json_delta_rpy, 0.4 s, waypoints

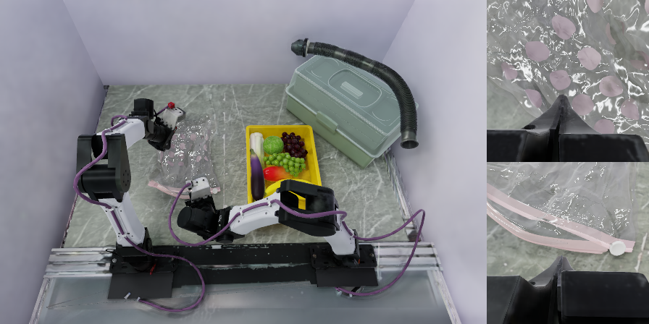R 185 147 42, 85 33 -42, 36 -93 -1, 0. L 405 269 35, 43 -33 -84, -63 -77 -2, 0. Camera -206 22 942, 51 -2 -86, -2 -100 1

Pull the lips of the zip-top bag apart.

{"right": {"position": {"x": 18.4, "y": 2.6, "z": -11.5}, "rotation": {"roll": -0.2, "pitch": -0.4, "yaw": -0.7}}, "left": {"position": {"x": -8.9, "y": -4.7, "z": -20.0}, "rotation": {"roll": -0.5, "pitch": 1.9, "yaw": 0.5}}}
